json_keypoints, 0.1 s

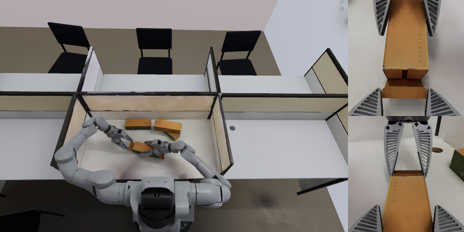R 409 144 59, 20 82 -54, 97 -23 1, 80. L 438 258 50, -11 -49 -87, -97 22 0, 66. Camera -151 -42 1434, 52 -2 -85, 0 -100 3
{"right": {"points": [384.9, 46.0, 123.9, 360.2, 155.6, 58.7, 457.2, 132.6, 59.4]}, "left": {"points": [451.2, 316.2, 153.9, 396.0, 267.3, 49.8, 480.2, 247.9, 50.1]}}

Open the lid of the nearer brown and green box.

{"right": {"points": [384.4, 44.9, 122.8, 378.7, 149.5, 57.0, 436.9, 135.6, 57.1]}, "left": {"points": [455.1, 330.3, 138.0, 401.0, 281.2, 34.1, 481.8, 262.4, 34.1]}}
